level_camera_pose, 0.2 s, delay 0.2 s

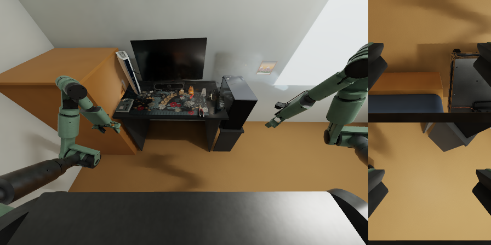R 448 457 394, -2 96 29, 75 -17 63, 75. L -441 567 407, 2 100 3, 100 -2 -2, 75. Base. Head 0 49. Camera 740, -1 76 65, 100 1 0
R612614349498596529575483563075 L390642352502600503600498498075 B500500500 E500500

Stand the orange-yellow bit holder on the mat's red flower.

R603618353501597526588487545075 L406642353504599516600496496075 B500500499
